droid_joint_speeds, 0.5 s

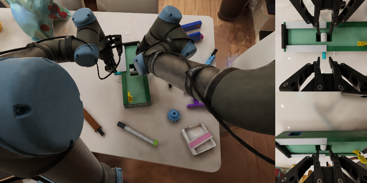R joints -50 -127 -88 -41 116 118, 572 155 77, -13 46 -88, -97 -26 0, 39. L joints -76 -104 -113 -52 83 89, 545 260 79, 4 -15 -99, -97 -26 0, 36. Camera 84 12 758, 45 15 -88, 16 -98 -8

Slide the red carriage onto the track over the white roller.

[0.00, 0.00, 0.00, 0.00, 0.00, 0.00, 0.56, 0.09, 0.00, -0.02, 0.04, 0.02, -0.15, 0.59]
